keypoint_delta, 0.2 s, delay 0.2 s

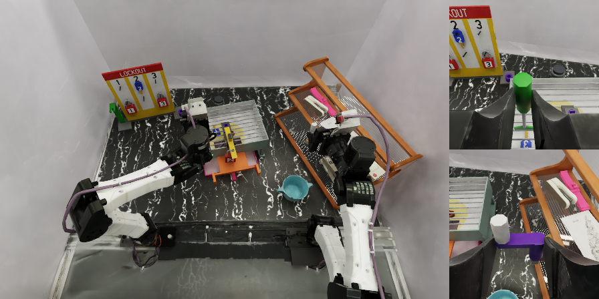R 292 660 459, -17 16 97, 98 1 17, 57. L -112 641 524, -20 -1 98, 98 -1 20, 18. Camera 962, -2 86 52, 100 2 0

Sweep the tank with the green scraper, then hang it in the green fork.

R500500500540501507460500493 L495517486485504496520503504
